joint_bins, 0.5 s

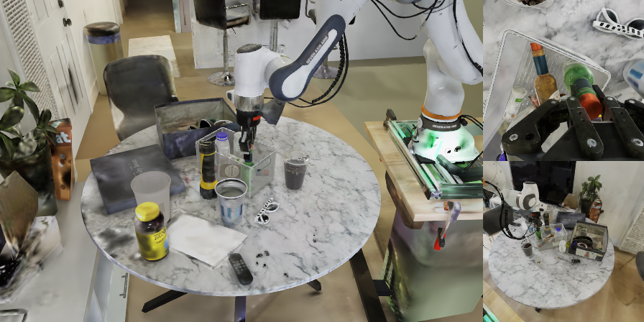R joints 8 31 4 -106 -3 139 27, 634 121 152, 0 0 -100, 24 97 0, 25. Camera 631 1159 797, 2 -84 -54, -100 -2 0

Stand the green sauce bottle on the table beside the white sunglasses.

128 118 129 128 129 119 127 0
